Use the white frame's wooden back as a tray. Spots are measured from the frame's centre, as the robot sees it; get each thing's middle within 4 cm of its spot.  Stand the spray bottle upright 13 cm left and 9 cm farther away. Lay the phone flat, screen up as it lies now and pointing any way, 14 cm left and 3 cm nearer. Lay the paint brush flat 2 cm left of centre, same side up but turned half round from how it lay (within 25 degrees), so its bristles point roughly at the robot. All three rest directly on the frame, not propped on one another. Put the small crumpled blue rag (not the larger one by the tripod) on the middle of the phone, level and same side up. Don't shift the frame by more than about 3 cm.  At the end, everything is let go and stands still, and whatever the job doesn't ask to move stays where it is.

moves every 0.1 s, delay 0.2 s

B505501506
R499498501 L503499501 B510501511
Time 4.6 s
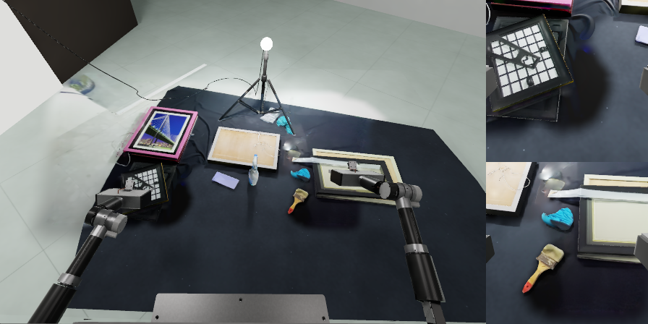C552 R599688390499569572600503499082e605647247 L396698374500570571600503498082e389649231 E500552

R499498501 L503499502 B515502515
L502499501 B518502517
L502499501 B520503518
L502499501 B520503519
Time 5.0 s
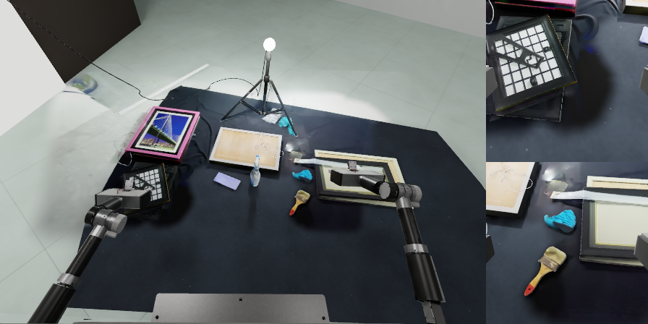C552 R599688391499569572600503499082e605647248 L395698374499570571600503498082e389649231 E500552

B520503519
B520503519
B519503519
B519503519
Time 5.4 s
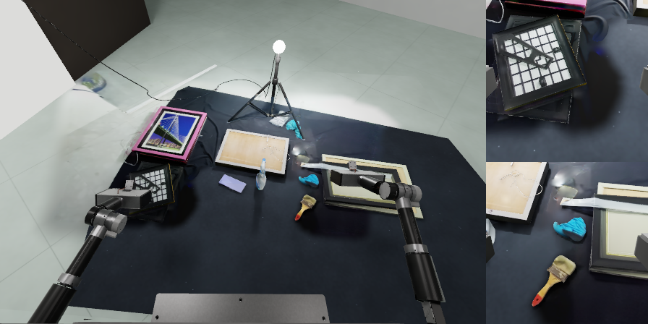C552 R601693391499569572600503499082e607652247 L397702374500570571600503498082e391654231 E500552

B519503519
B520503519
B520503518
B520502518
